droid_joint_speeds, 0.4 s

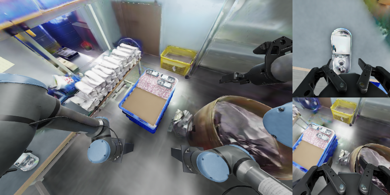R joints -73 -54 -113 -77 82 15, 371 -368 418, 47 0 -88, -1 -100 -1, 87. L joints 27 -91 -112 -67 90 39, -97 781 182, 0 0 -100, 98 -22 -1, 88. Camera 66 -1 761, 49 11 -87, 10 -99 -7

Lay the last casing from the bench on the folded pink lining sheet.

[0.00, 0.00, 0.00, 0.00, 0.00, 0.00, 0.00, -0.01, -0.11, 0.11, 0.00, 0.00, -0.01, 0.00]
